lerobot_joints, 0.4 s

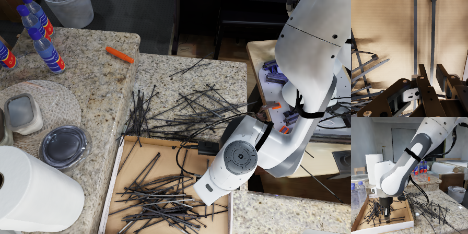R joints 15 22 24 -123 -17 145 -26, 449 353 26, 1 0 -100, -97 23 -1, 20. Camera 586 486 841, -5 -45 -89, -99 12 -1
{"j1.pos": 14.5, "j2.pos": 22.1, "j3.pos": 23.6, "j4.pos": -123.4, "j5.pos": -17.0, "j6.pos": 144.6, "j7.pos": -25.9, "grip.pos": 22}

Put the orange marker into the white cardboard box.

{"j1.pos": 10.1, "j2.pos": 10.6, "j3.pos": 26.2, "j4.pos": -122.9, "j5.pos": -7.7, "j6.pos": 133.4, "j7.pos": -31.6, "grip.pos": 63}
